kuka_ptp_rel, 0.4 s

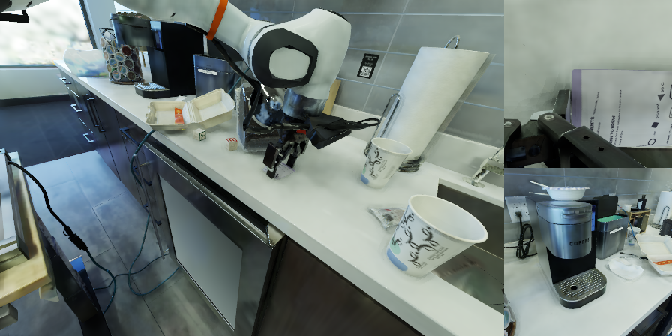R joints -49 60 17 -54 -10 110 -123, 601 -477 3, 0 12 -99, -100 6 0, 82. Camera 202 -706 298, 64 54 -55, 68 -72 9

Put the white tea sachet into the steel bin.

PTP_REL {A1 -0.15, A2 0.01, A3 0.28, A4 -0.12, A5 -0.27, A6 0.06, A7 0.03}
GRIP(82.3)
